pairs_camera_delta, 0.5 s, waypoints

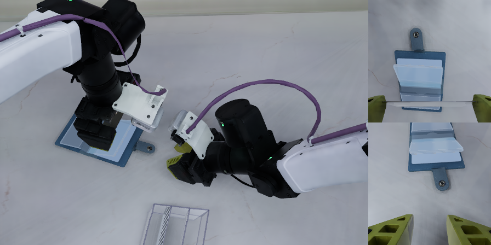R -17 66 754, -76 4 65, 41 -74 53, 32. L -124 -1 708, 6 53 85, -32 81 -49, 85. Camera 710, 0 -58 -82

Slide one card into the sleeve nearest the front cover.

R: position x=+0 y=+0 z=+0 grip=-1 | L: position x=-29 y=-22 z=+40 rotation rx=+5.3 ry=-18.4 rz=+13.3 grip=-2
